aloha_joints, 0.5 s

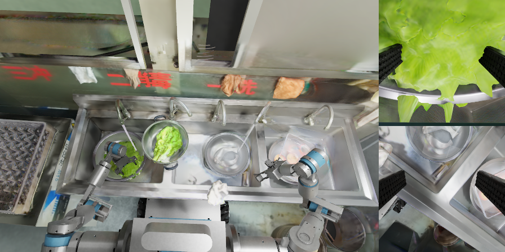R joints 142 -48 -94 -118 71 140 1, 342 -399 182, 23 6 -97, 61 -79 10, 93. L joints -102 -83 111 -78 -20 91 -62, 401 364 -189, -12 -12 -99, 68 -73 0, 92. Camera 70 -18 1277, 42 0 -91, 3 -100 2
[-1.775, -1.445, 1.933, -1.357, -0.341, 1.586, -1.076, 0.98, 2.481, -0.841, -1.649, -2.051, 1.231, 2.443, 0.010, 0.99]

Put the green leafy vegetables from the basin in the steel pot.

[-1.801, -1.446, 1.935, -1.265, -0.332, 1.514, -1.052, 1.00, 2.481, -0.841, -1.649, -2.051, 1.231, 2.443, 0.010, 0.99]
